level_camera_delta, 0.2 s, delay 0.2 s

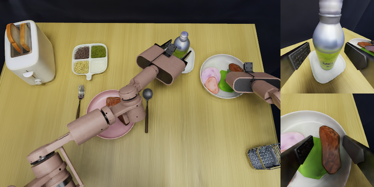R 375 764 373, 8 77 63, 100 -5 -7, 66. L 125 685 443, 56 42 72, 79 -2 -61, 82. Camera 802, -3 94 35, 100 4 0

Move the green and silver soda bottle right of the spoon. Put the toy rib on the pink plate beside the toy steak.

R492513499500500500473 L508497510503502502471
